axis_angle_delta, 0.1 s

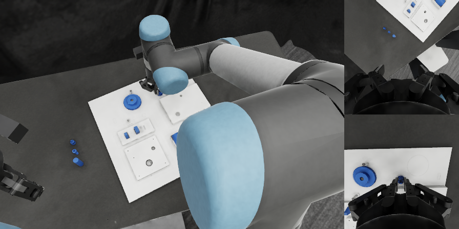R 603 -95 39, 0 0 -100, 18 -98 0, 14. L 323 247 299, -2 0 -100, -66 -75 1, 85. Camera 161 -8 774, 41 -13 -90, -28 -96 0

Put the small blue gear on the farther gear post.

right position: 0.0 0.0 1.6; rotation: 0.03 -1.00 0.00 0.1; gripper: 0.0
left position: 0.0 0.0 0.0; gripper: 8.5
